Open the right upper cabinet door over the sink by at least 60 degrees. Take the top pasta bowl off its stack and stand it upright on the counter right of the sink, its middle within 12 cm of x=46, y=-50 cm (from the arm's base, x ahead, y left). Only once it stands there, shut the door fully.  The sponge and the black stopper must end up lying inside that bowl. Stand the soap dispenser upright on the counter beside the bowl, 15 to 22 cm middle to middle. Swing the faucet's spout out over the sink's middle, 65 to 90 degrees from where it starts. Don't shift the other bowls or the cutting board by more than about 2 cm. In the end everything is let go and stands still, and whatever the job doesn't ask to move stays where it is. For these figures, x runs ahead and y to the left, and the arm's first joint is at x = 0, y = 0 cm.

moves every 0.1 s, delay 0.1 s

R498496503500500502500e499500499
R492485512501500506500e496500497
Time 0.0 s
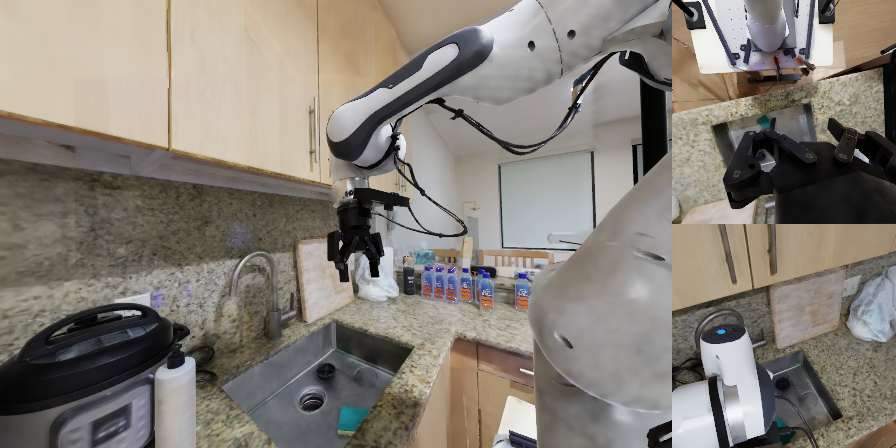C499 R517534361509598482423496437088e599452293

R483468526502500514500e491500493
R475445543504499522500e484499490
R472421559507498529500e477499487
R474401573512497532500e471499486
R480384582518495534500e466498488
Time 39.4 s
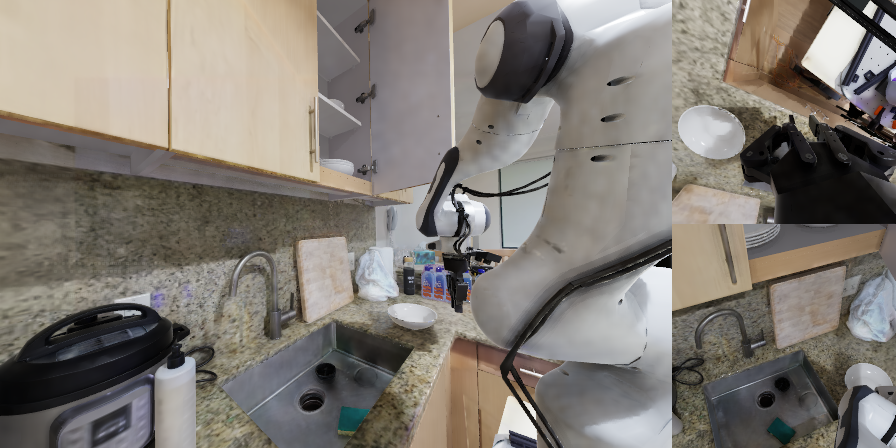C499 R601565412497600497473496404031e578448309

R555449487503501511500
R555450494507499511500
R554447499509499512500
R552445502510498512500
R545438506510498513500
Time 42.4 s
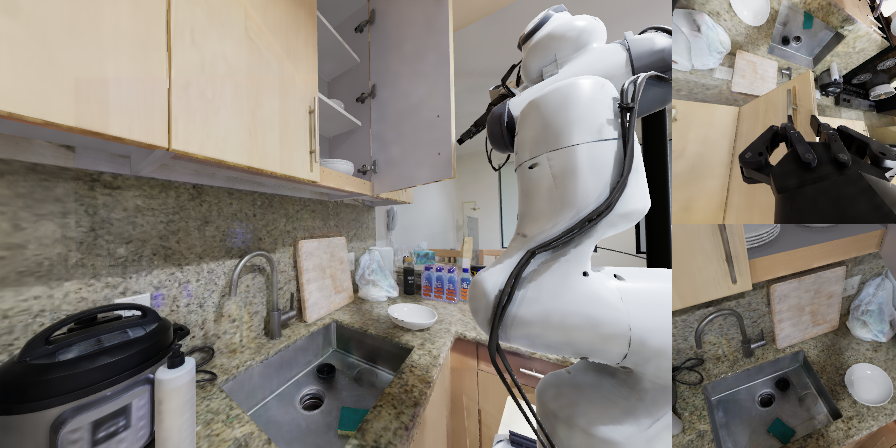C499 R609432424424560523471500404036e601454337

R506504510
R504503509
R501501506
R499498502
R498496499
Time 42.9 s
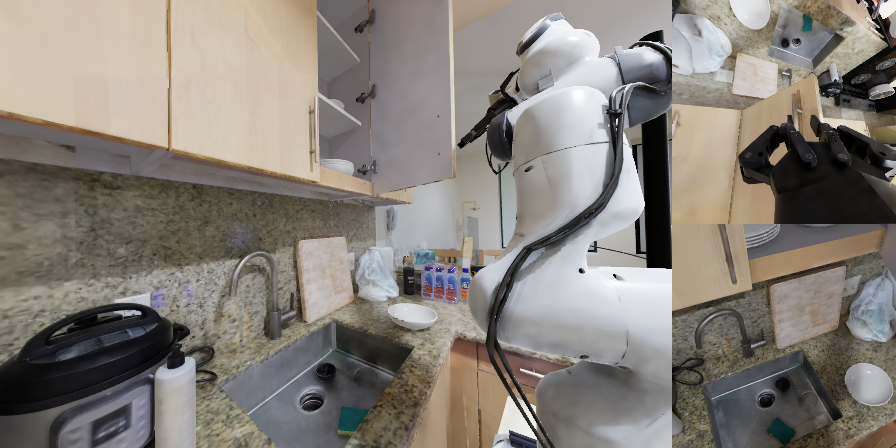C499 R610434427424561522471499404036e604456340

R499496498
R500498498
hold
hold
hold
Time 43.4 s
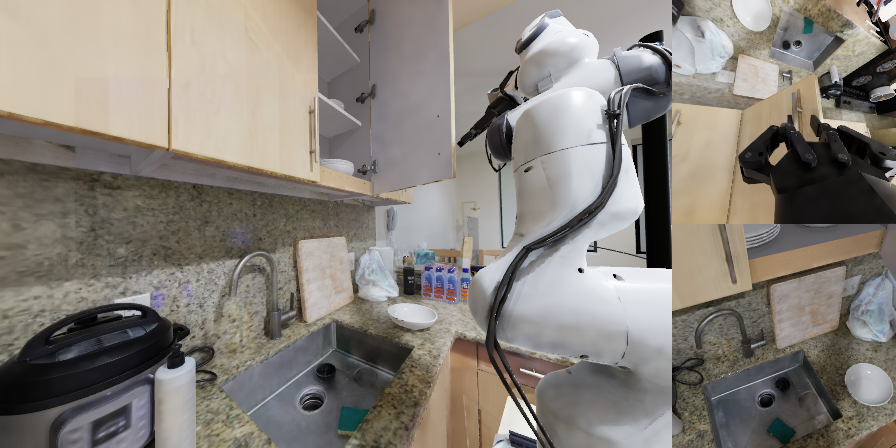C499 R610433426425562523471500404036e603456341

hold
R489500505
R479500510
R472500513
R469500515
R471500511
R475499507
R483499503
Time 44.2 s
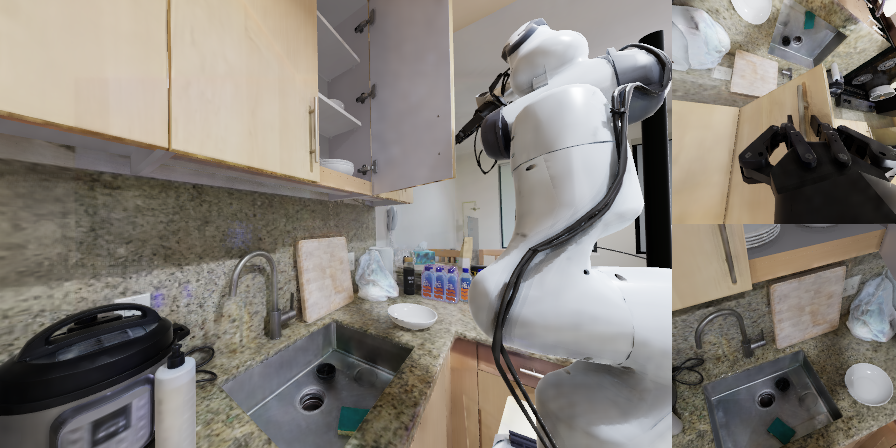C499 R602433431424562521473500404036e600455341

R490500501
R494501500
R496501501
R496501501500501499465
R495501502500501499465
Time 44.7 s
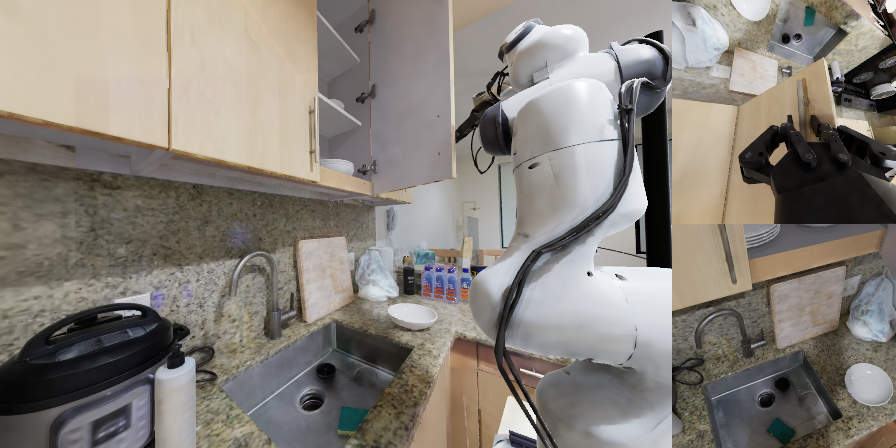C499 R600433431424561521472499404032e599454339

R496501501500501499468
R497501501500500500478
R498500501500500500488
R499500501500500500488
R499500501500500500488
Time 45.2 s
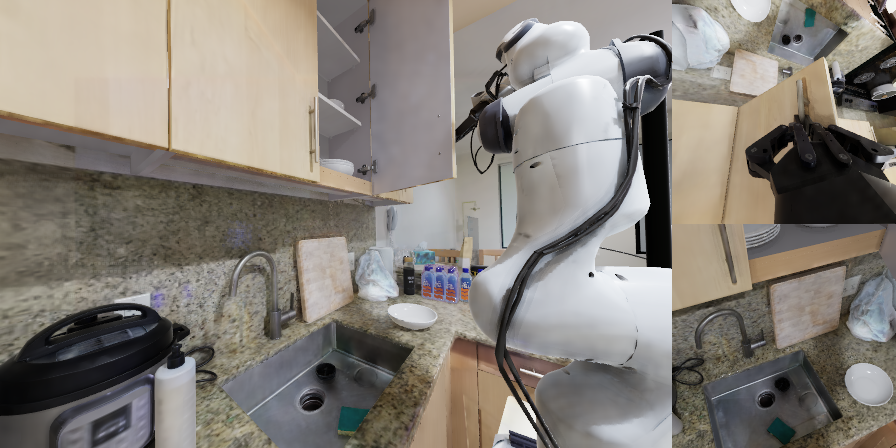C499 R599433431425562522472499404012e597453336

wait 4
R486500494500501500490
R473500487500503500490
R472500486
R462500483501502501490
R456500481501502503490
R451500480501503503490
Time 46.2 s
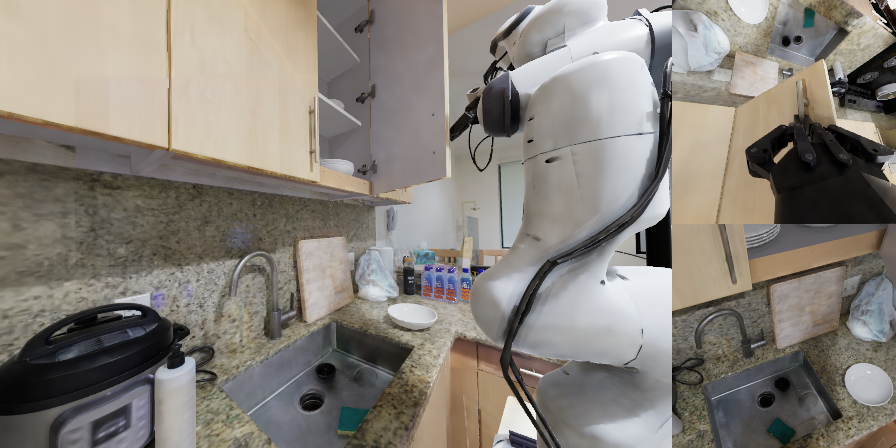C499 R592433426427564525468500405012e591450326

R460500485501502503490
R458500486501502503490
R457500488501503503490
R454500489501504503490
R465500492502503502490
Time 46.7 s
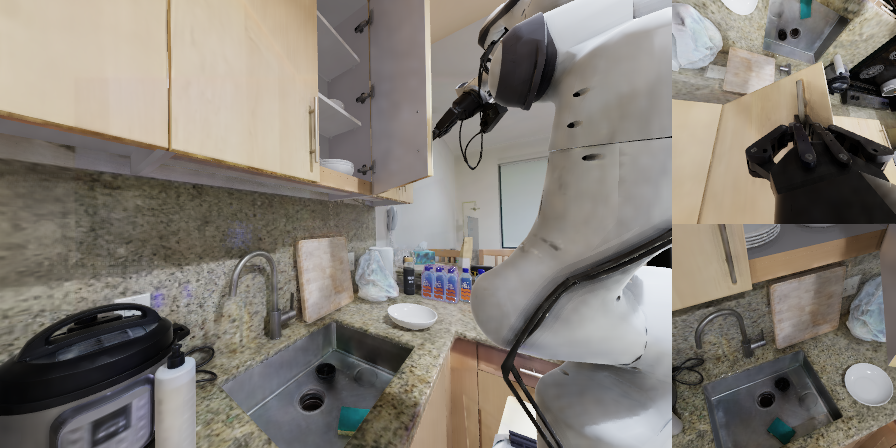C499 R576433420428563527464499407012e585448310

R463500494502503502490
R462500495502504502490
R458500496501504502490
R468500498501503501490
R466500499501504501490
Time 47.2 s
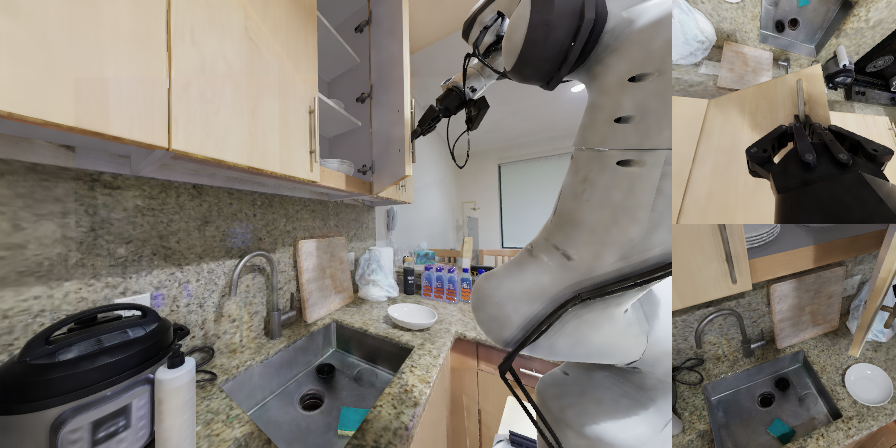C499 R561433417428563530461500408012e580449299

R465500501501504501490
R461500501501505501490
R471500502501504501490
R469500504501503501490
R468500505500503501490
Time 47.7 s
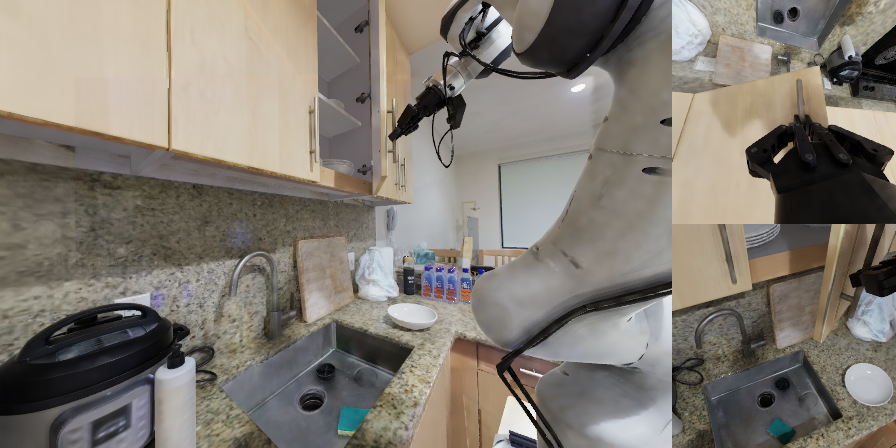C499 R546433416430562534457500410012e576450293

R463500506500504501490
R472500506500503501490
R470500508500503501490
R468500509500503501490
R463500511500503501490
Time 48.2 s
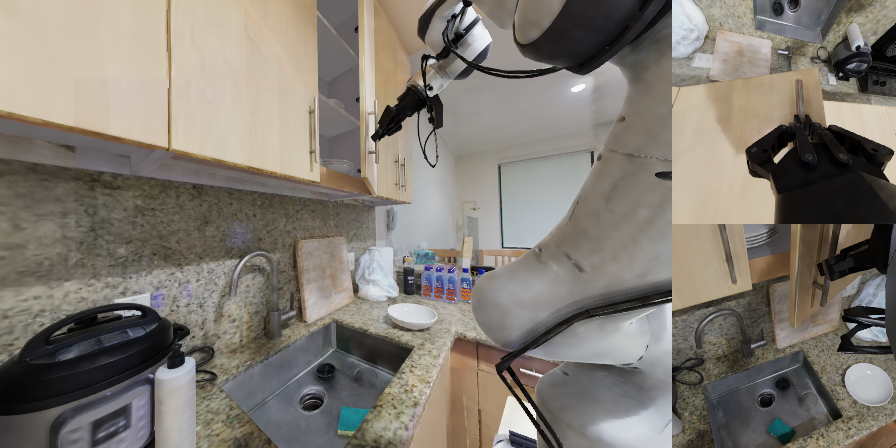C499 R532433418431562538452501412012e573451290

R472500509
R471500511499502501490
R469500513499502501490
R470500513498502501490
R466500515498502501490
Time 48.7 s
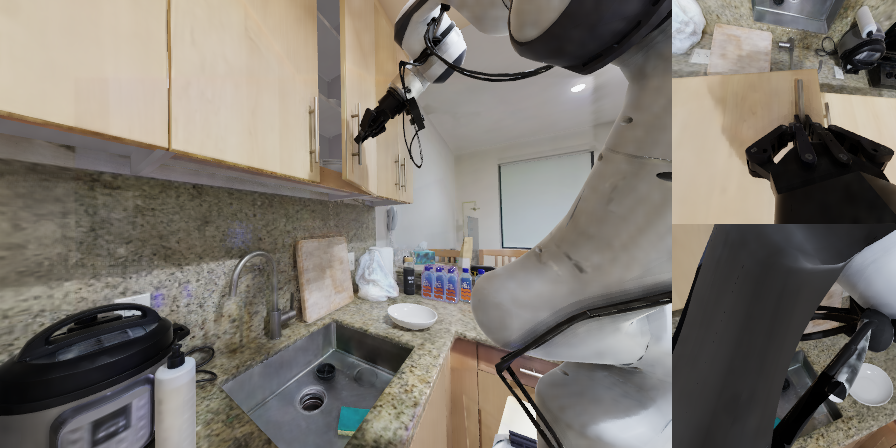C499 R519433422433561542448501415012e571451290

R465500517498502500490
R469501516
R473501515497500499490
R479501512497499499490
R483501510497499499490
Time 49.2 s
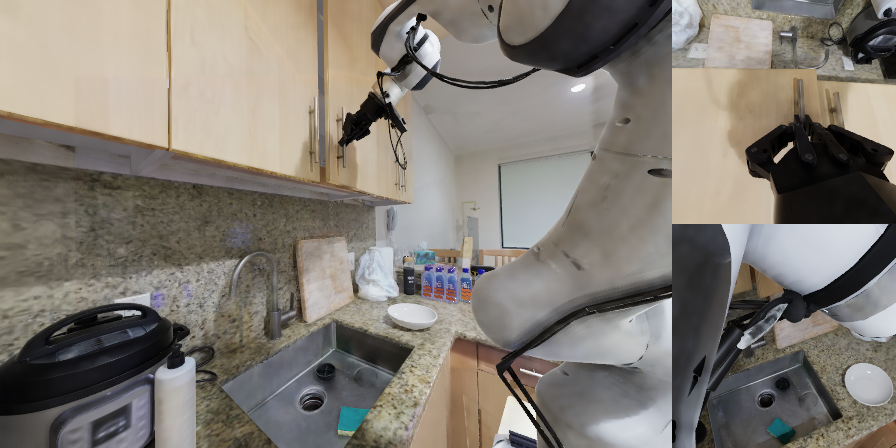C499 R508433427434560546443502418012e569451293

R487501508497498499490
R490501507497498499490
R491501506497498499490
R491501506497498499490
R491501507497498499490
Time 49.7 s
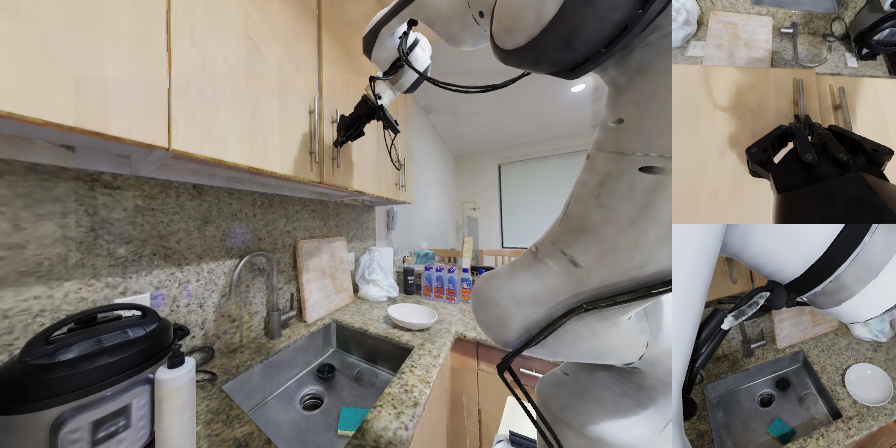C499 R504433430435560547442502418012e569451295

R491501507497498499490
R491501507496498499490
R491501507496498499490
R493501506497498499490
R495501504497497499490
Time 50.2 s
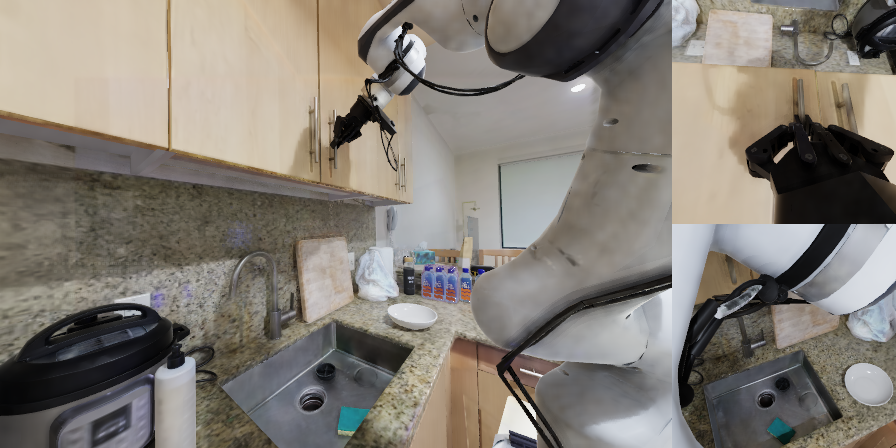C499 R501433431435560547442502419012e568450297

R497501503497497499540
R497501502497497499540
R498501503497497499540
R502499504497498499540
R506497506497499499532
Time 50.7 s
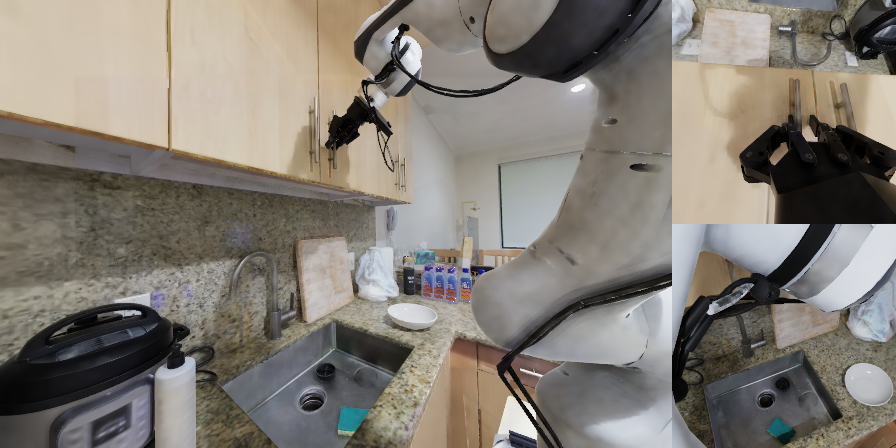C499 R499434430435561545443501418042e568450298

R507496506498500500522
R505496504499500500514
R503497501
R501499498
R500500497
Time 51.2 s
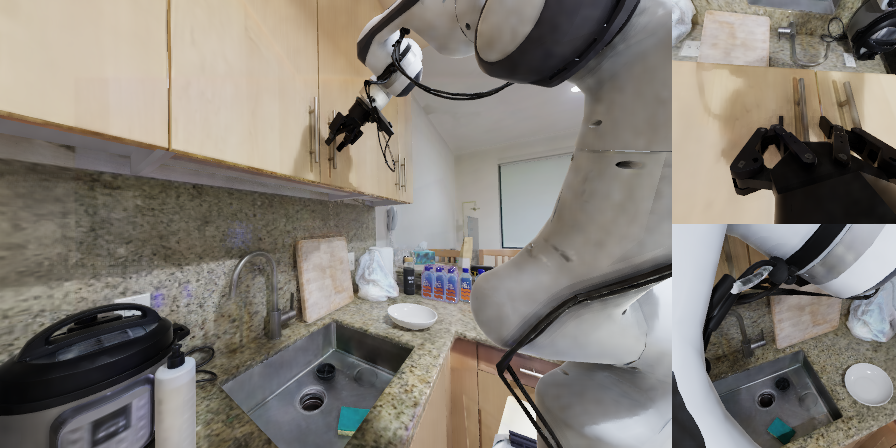C499 R501433432435562544444500417065e569450300

R500501498
R500501498
R500501498
R500501498
R500501498
R508501493
R516501487
R525502481500500500512
R529503478501500500512
